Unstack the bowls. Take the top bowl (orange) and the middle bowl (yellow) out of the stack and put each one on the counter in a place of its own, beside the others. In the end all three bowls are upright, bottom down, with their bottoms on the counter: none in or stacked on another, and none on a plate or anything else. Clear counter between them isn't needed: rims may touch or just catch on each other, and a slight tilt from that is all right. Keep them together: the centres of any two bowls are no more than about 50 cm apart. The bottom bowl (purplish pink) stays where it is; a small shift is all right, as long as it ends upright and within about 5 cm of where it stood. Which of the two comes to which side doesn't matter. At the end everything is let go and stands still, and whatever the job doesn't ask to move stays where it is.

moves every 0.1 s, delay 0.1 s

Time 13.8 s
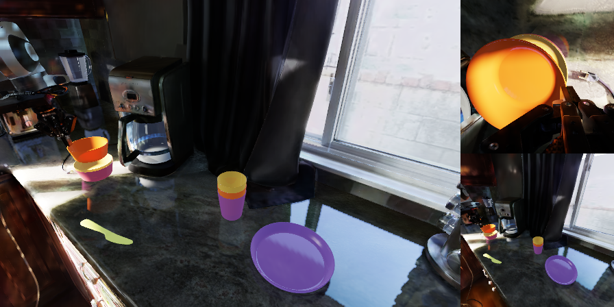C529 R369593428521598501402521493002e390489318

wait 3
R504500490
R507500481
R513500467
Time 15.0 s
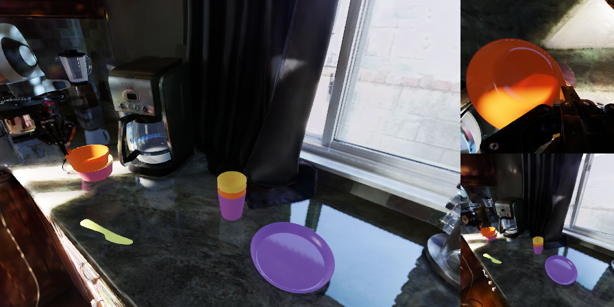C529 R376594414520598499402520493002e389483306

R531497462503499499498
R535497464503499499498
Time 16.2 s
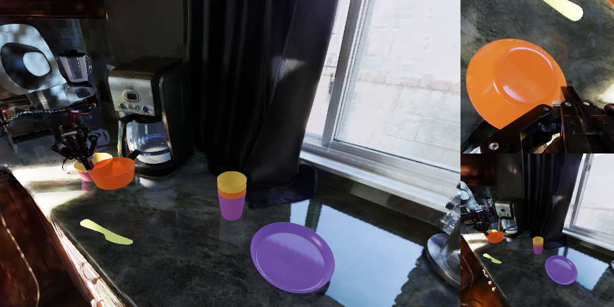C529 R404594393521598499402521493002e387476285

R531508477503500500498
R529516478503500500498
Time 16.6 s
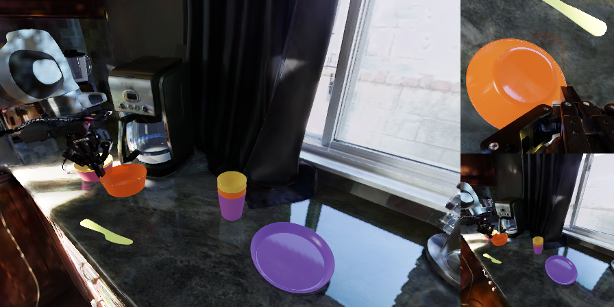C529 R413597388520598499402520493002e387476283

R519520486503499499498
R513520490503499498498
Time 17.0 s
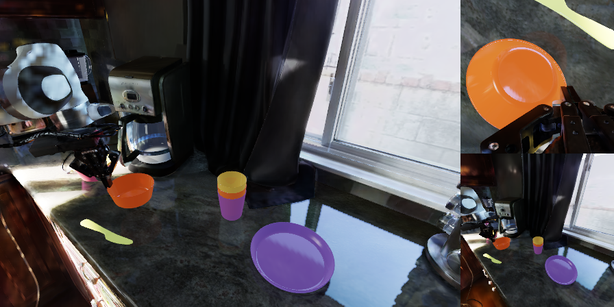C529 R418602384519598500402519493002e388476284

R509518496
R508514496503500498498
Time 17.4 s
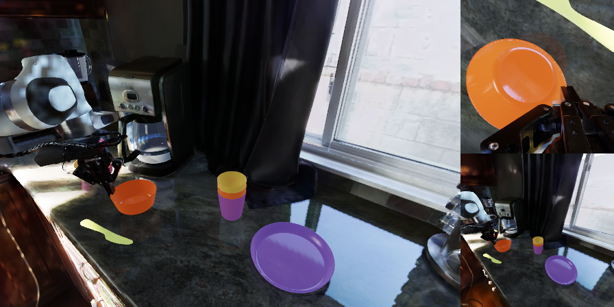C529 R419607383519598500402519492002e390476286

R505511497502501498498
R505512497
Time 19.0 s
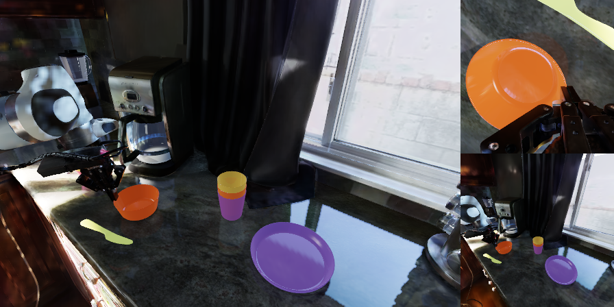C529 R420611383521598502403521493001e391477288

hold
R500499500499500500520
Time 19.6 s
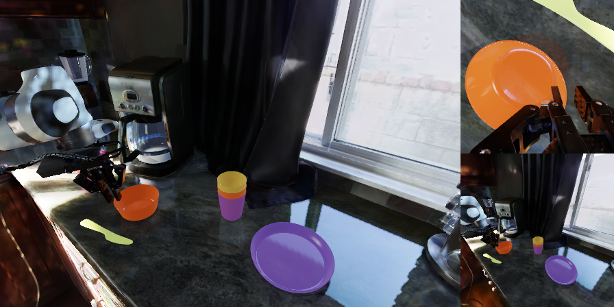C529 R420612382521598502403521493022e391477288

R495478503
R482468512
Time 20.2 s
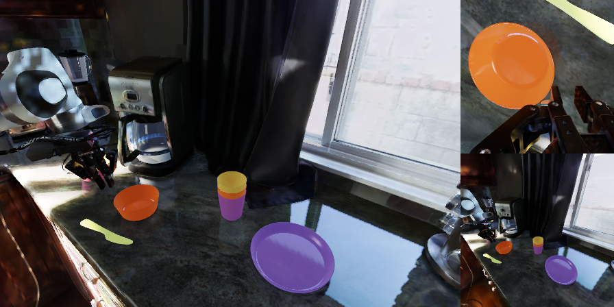C529 R414602387523597503403523493022e388476284

R467498528499500503500
R468503530498501503500
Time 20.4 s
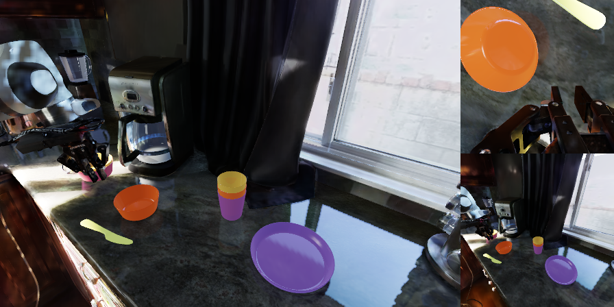C529 R408600391523597503403524493022e387476285

R467504533498501503500
R461504538498501502500
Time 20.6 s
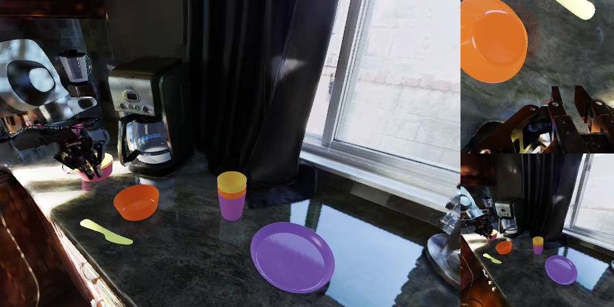C529 R405600394523597503403523493022e388477288

R468503532
R467503533
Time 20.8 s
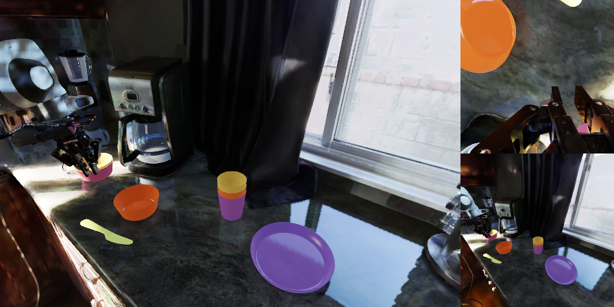C529 R400600398522598503403522493022e388477291

R466503535
R462502538
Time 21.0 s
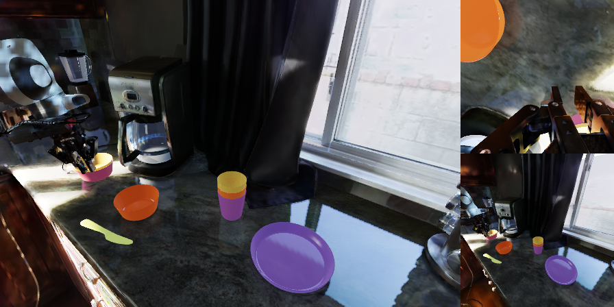C529 R396600401522598503403522493022e389478295

R469503532
R468503533
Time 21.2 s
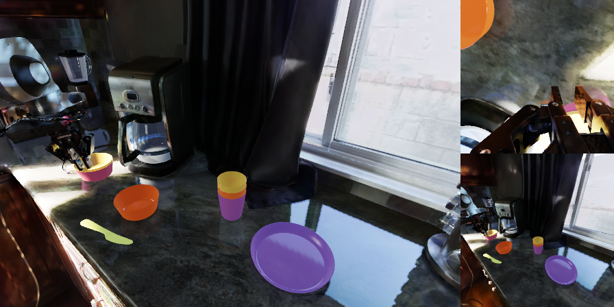C529 R391600406522598503403522493022e390479298

R466504535
R462503538
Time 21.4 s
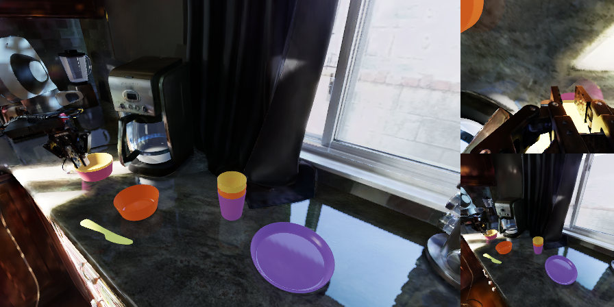C529 R387600409522598503403522493022e390481302

R468504532
R466505533
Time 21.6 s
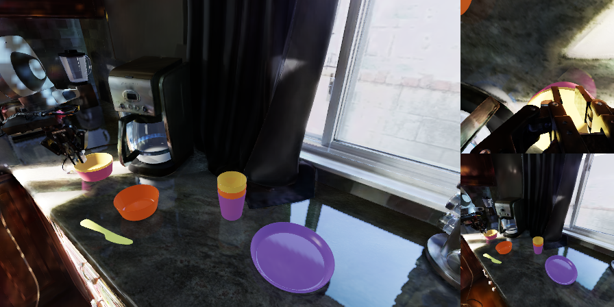C529 R383600413522598503403522493022e390482305

R467506533
R466506534
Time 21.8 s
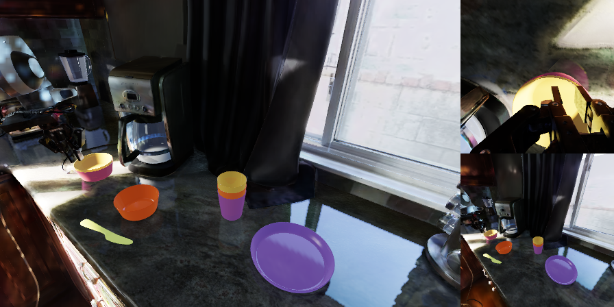C529 R379600417522598503403522493022e390484309

R469506530
R476512525
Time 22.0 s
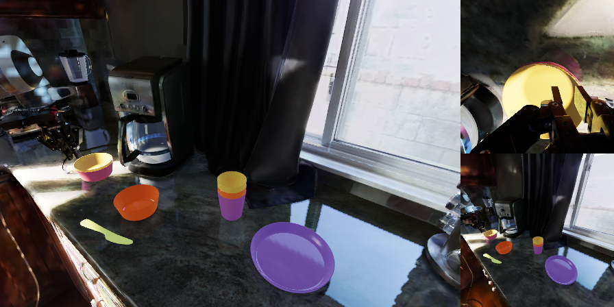C529 R375600421522598503403522493022e390486313

R482517521
R486519517
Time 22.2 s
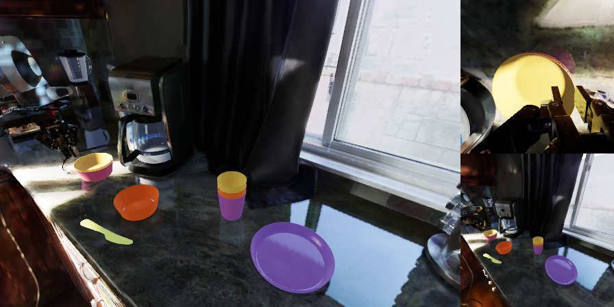C529 R372601424522598503403522493022e390488316

R488518515
R489515513
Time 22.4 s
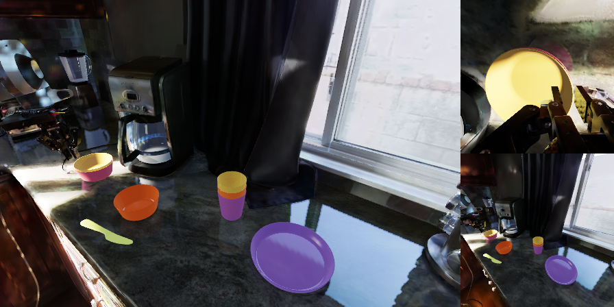C529 R371603425521598503403522493022e390489319

R491513511
R493513509
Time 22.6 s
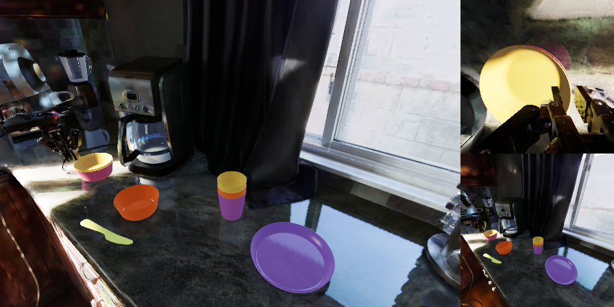C529 R370605426521598502403521493022e390491320

R495513508
R495513507
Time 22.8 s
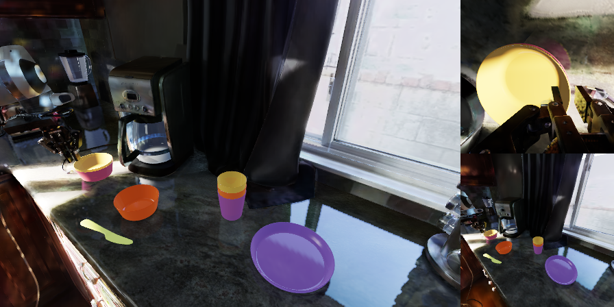C529 R370606427521598502403521493022e391491321

R495511507
R494509508
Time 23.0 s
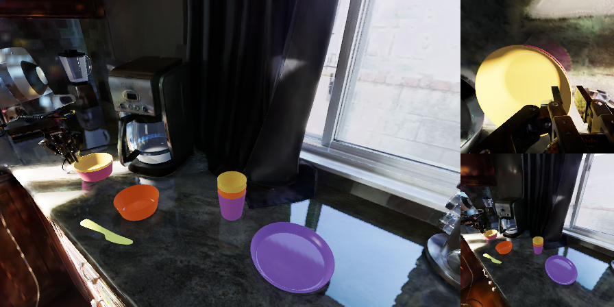C529 R371608426522598501403522493022e391492322

R493506508
R493505508
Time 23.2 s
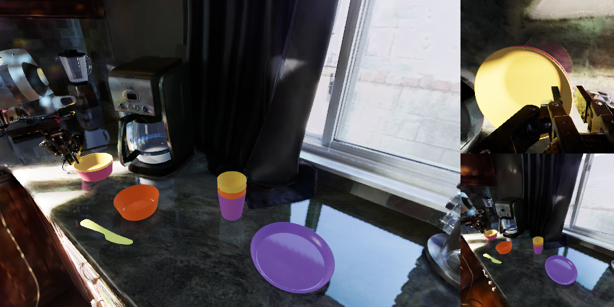C529 R371608426522598501403522493022e391492322

R493505508
R493505508
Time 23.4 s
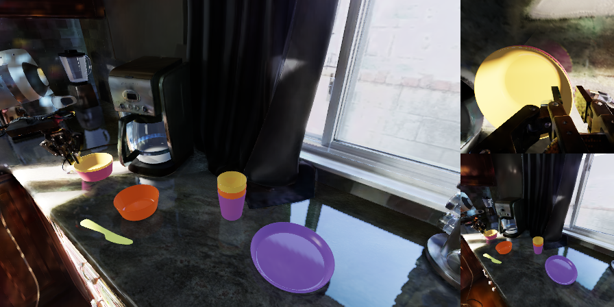C529 R371608427522598501403522493022e391492323

R493505507
R495504505
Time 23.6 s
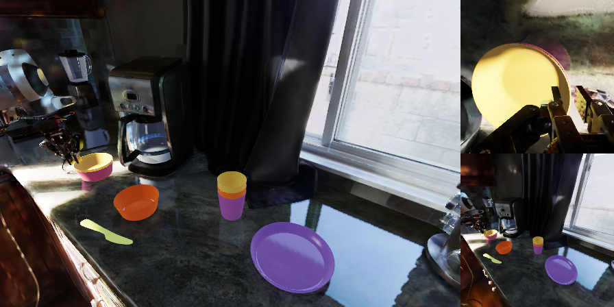C529 R370609427522598501403522493022e390493323

R498502503
hold
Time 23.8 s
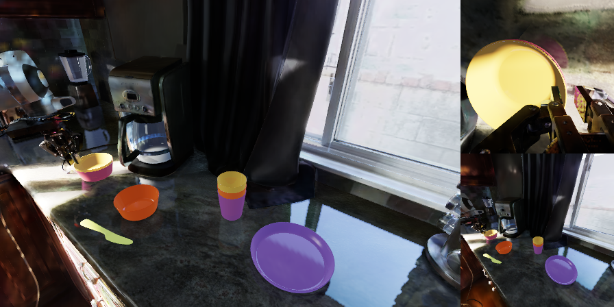C529 R369610428521598501403521493022e390494324

hold
hold
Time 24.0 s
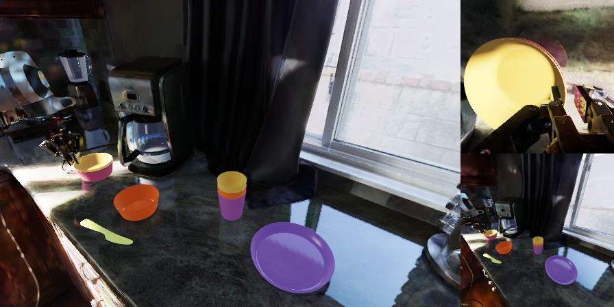C529 R369610429521598501403521493022e390494324

hold
hold
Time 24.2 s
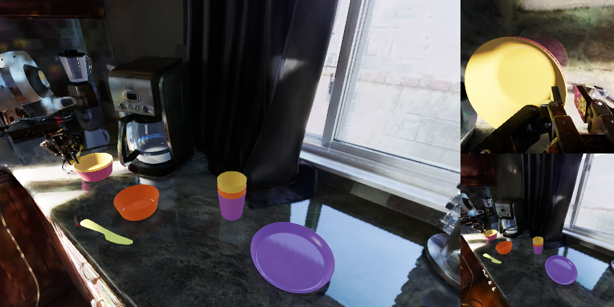C529 R369610429521598502403521493022e390494324

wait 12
R500499498500500500478
R500500498500500500478
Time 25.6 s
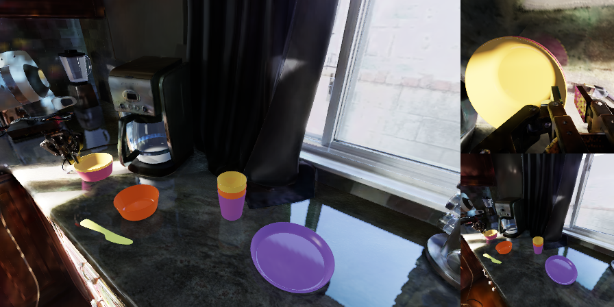C529 R369610429521598502403521493020e390494324

R500500498500500500481
R500500498500500500492
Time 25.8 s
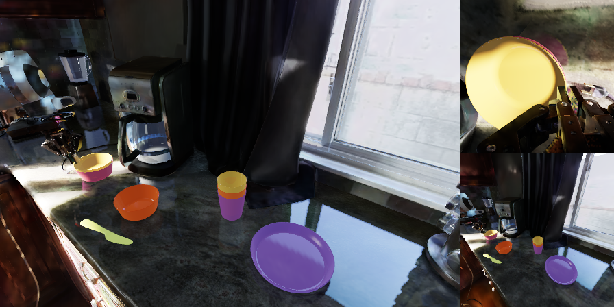C529 R369610429521598502403521493005e390494324

hold
hold
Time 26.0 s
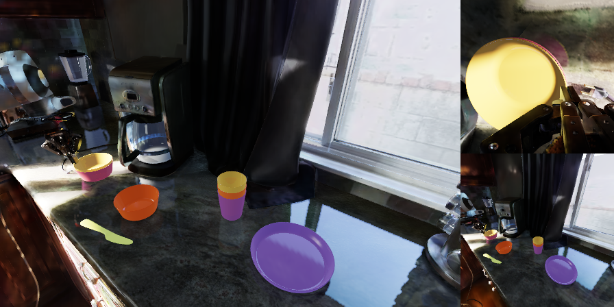C529 R369610428521598502403521493002e390494324

R500494500
R500488501
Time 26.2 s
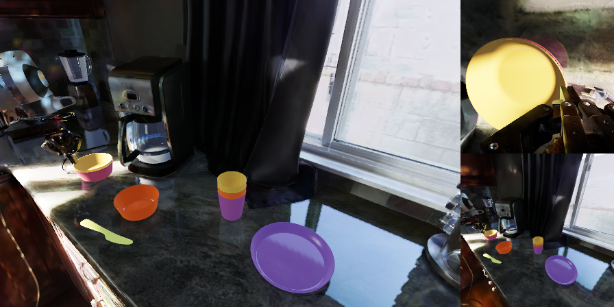C529 R369609428522598502403522493002e390493324

R500476501
R500467500
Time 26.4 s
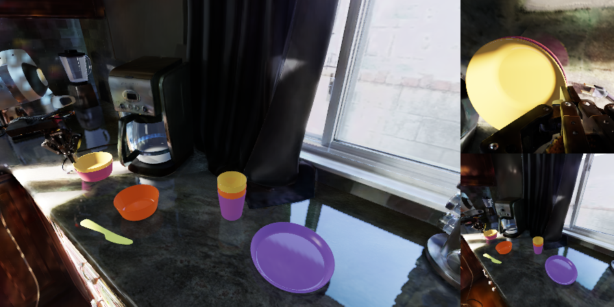C529 R369608429522598502403522493002e390493323

R500462498
R499460497
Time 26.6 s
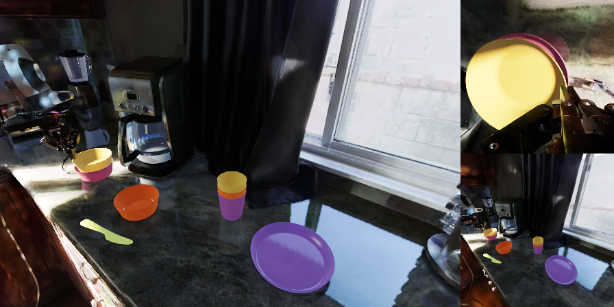C529 R369604429522597504403523494002e390492321

R499471498497499502498
R498483499497499502498
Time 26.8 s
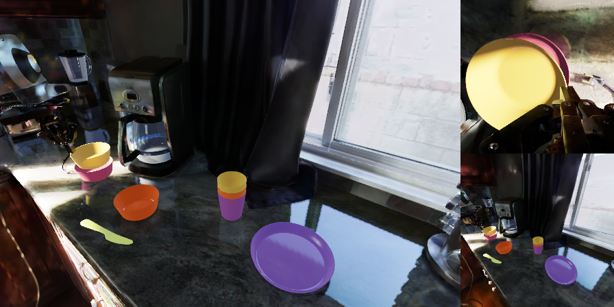C529 R369598428523597504403523494002e389490319

R498493500497500502498
R498499501497500502498
